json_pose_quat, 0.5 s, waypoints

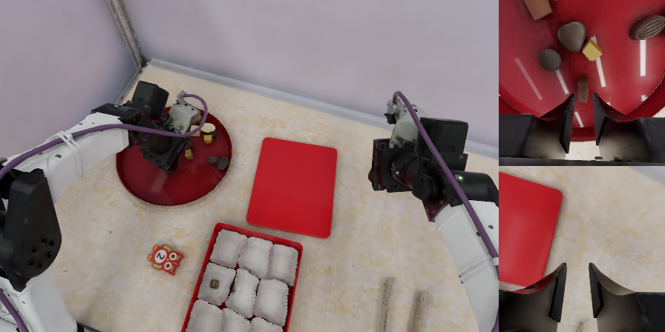R 527 -162 136, 59 26 -76, 40 -92 0, 32. L 442 316 43, 34 -10 -93, -28 -96 0, 25. Camera 152 1 750, 43 15 -89, 33 -94 0
{"right": {"position": [0.527, -0.162, 0.136], "rotation": [0.071, -0.918, -0.193, -0.338], "gripper": 0.032}, "left": {"position": [0.442, 0.316, 0.043], "rotation": [0.024, 0.974, -0.139, 0.180], "gripper": 0.025}}

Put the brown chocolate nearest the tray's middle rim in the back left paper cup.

{"right": {"position": [0.527, -0.162, 0.137], "rotation": [0.066, -0.919, -0.191, -0.338]}, "left": {"position": [0.440, 0.316, 0.023], "rotation": [0.025, 0.976, -0.143, 0.163], "gripper": 0.026}}
